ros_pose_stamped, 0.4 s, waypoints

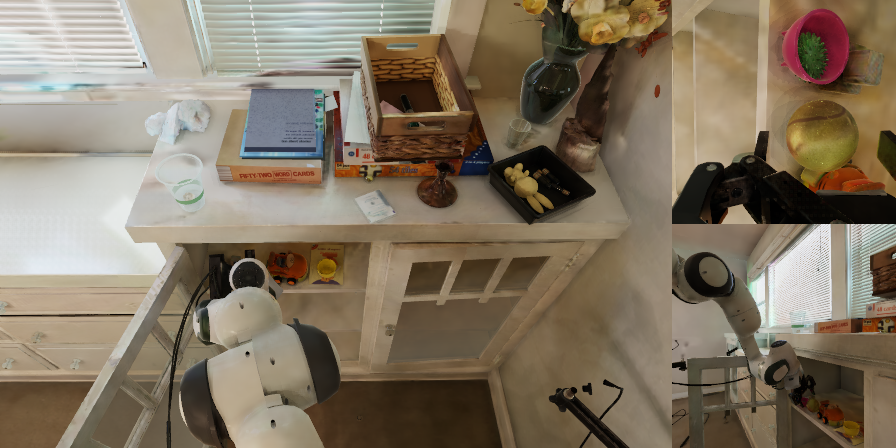R 779 69 65, 54 5 -84, 83 -14 53, 80. Camera 96 -23 1143, 59 -14 -79, -23 -97 0
pose: {position: {x: 0.7788, y: 0.0686, z: 0.0649}, orientation: {x: 0.719, y: 0.634, z: 0.231, w: 0.167}}
gripper: {position: 0.0801}

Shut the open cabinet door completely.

pose: {position: {x: 0.7031, y: 0.0970, z: 0.1232}, orientation: {x: 0.722, y: 0.643, z: 0.215, w: 0.138}}
gripper: {position: 0.0729}
